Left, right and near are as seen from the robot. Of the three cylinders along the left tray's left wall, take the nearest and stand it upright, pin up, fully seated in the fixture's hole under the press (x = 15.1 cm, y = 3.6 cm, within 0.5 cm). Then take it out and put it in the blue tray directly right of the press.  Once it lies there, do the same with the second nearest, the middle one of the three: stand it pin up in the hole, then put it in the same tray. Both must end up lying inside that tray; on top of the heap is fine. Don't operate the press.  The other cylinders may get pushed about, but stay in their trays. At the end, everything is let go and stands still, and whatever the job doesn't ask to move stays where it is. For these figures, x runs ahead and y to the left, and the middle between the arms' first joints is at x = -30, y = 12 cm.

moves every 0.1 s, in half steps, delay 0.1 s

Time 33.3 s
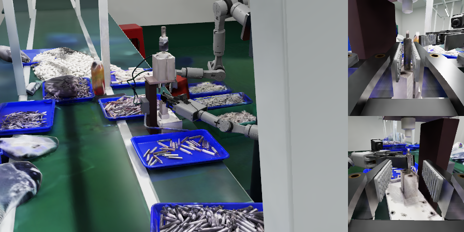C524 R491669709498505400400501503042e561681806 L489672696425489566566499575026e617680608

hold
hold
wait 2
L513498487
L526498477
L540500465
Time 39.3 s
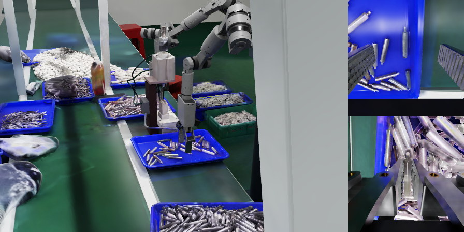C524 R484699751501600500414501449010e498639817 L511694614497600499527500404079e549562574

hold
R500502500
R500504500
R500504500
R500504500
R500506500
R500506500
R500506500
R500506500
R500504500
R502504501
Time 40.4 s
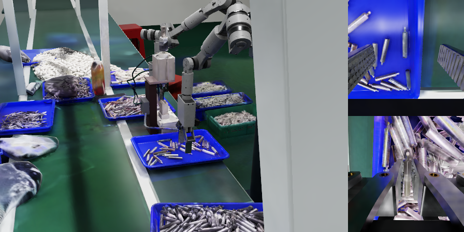C524 R483700751501600501414501449010e498639817 L511694614497600499527500404079e549562574

R500506500e498492506
R500506500e496492505
R500500500
R500500500
R500500500
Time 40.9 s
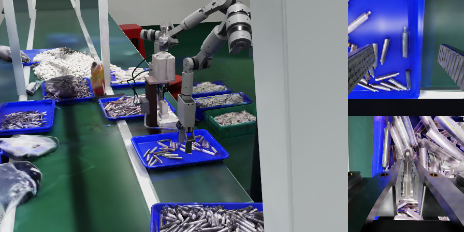C524 R484700751501600500414501449010e498638818 L511694614497600499527500404079e548563574

R502498501
R502496501
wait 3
R500500500500500500514 L498516499500500500460
R500498500500500500513 L497532498500500500460
R500480500500500500512 L498542496500502500460
R500464500500500500505 L498546496500502500460
R496444499 L498542496500500500470e492540494
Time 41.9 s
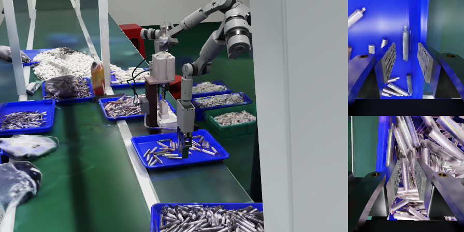C524 R484695751502600501414502449020e496636817 L510703614496600499526500403009e547568575

R497430500 L500538497500500500484e495538491
R497440498 L503522500
R497458498 L501506498
R498480499
R498494499
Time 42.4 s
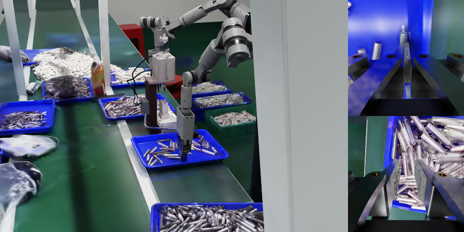C524 R484684751501600500414501449020e493631816 L510706613496600499526500403000e546572574

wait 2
L500502500
L500504500
L500504500
L500506500
L500506500
L500504500
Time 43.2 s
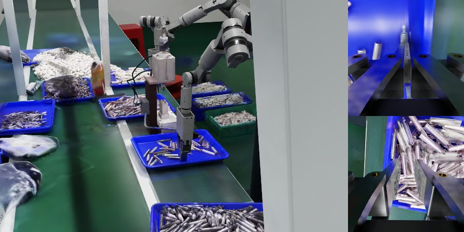C524 R484684751501600500414501449020e493631815 L510707614496600499526501403000e545573575

L500500500
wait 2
L501498498
L501496498
hold
L500500503
L500502503
L497502508
L495502514
L496502518
L495500519
L496496515
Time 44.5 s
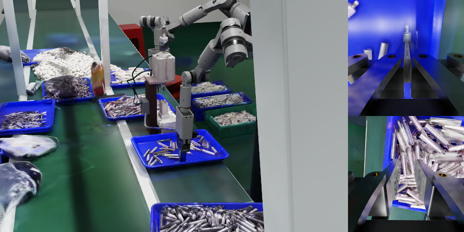C524 R484684751501600500414501449020e493631815 L509707617496600499526500403000e545572576

L498494509
L500486500
L504478495
L501486496
Le502506491
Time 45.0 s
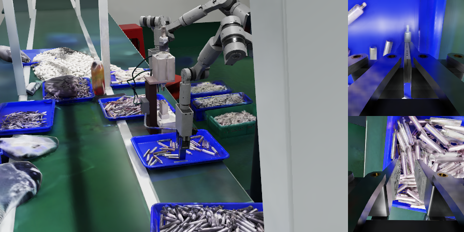C524 R484684751501600500414501449020e493631815 L509704617496600499526500403000e545571577

Le501508493
hold
hold
hold
L508498503501500498520
L516498505501500498520
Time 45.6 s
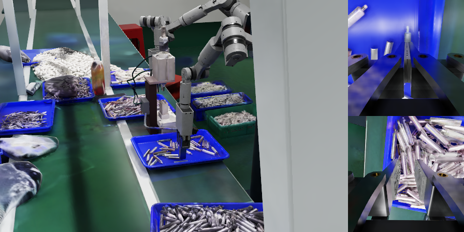C524 R484684751501600500414501449020e493631815 L509704617496600500526500403001e545572576

L510500503500500500519
L503500500500500500505
hold
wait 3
L497506498
L492512497
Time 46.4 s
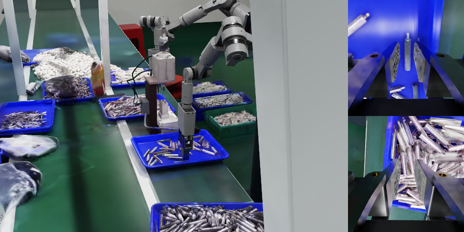C524 R484684751501600500414501449020e493631815 L511704618497600500526501403020e545572575

L496516499
L500516500
L500516500
L499516502
L500514503
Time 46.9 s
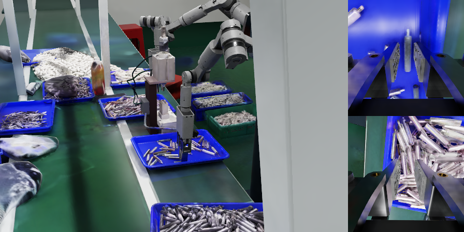C524 R484684751501600500414501449020e493631815 L510708617497600500526501403020e545574576

L500512503
L500506500
hold
hold
hold
L500500500500500500481
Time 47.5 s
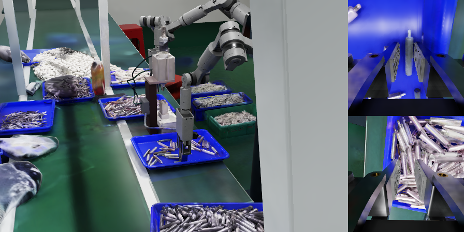C524 R484684751501600500414501449020e493631815 L510709618497600500526501403015e544575577

L500500500500500500481
L500500500500500500490
L500500500500500500491
L500500500500500500491
L500500500500500500491
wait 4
R500496490490504500524 L500478500
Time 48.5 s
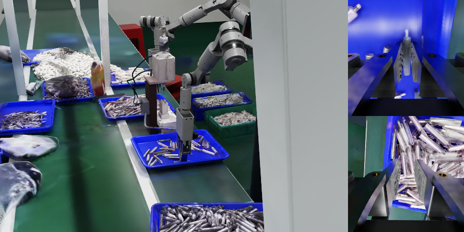C524 R484684750501600499414500450023e495633818 L510709617497600500526500403010e545573576

R503492480479508501524 L500456500
R506490469464514500518 L494434521507484508491
R508488458454518497505 L492422539515470514491
R510486452444520494500 L492434549519464515491e525472461
R512482446438522492500 L493454551520460513491e521494460
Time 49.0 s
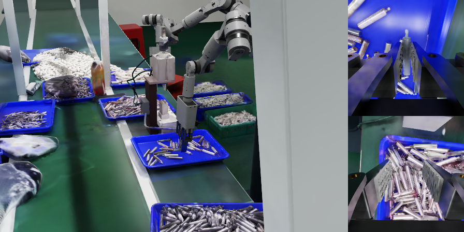C524 R485680739500593463408485464042e504641828 L508694624488599507544512411010e548566572

R514486450439522488500 L495466552523462513491
R513486447437520486500 L496466550524462511491
R513486447437518484500 L497468549524462508491
R515484445436516481500 L495468549525464510491e515536458
R513484444438514479500 L497472549527464508491e517554452
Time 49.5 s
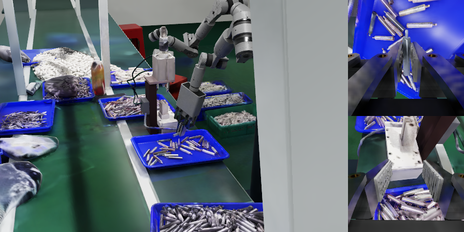C524 R488673722499551414402484492042e535664834 L506684639471593523573537442010e553570563

R514484443437512476500 L500476548529464505491
R511484447443510479500 L497476549530466503491
R510486455449506481500 L497478546529466502491
R507488465463502486500 L498480544529466502491e511580473
R504492475474502488500e535522441 L497480546532468502491e512590474
